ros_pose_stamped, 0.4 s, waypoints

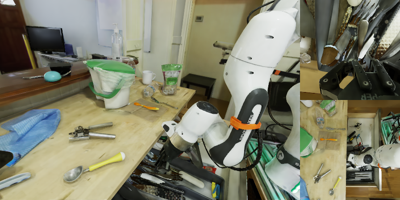R 518 100 -120, 41 4 -91, -11 99 -1, 26. Camera 470 524 410, 20 -87 -45, -97 -25 5
pose: {position: {x: 0.5182, y: 0.0996, z: -0.1199}, orientation: {x: -0.053, y: 0.977, z: 0.009, w: 0.208}}
gripper: {position: 0.0263}

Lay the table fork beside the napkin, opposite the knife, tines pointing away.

pose: {position: {x: 0.5219, y: 0.1014, z: -0.1514}, orientation: {x: -0.043, y: 0.977, z: 0.010, w: 0.207}}
gripper: {position: 0.0265}
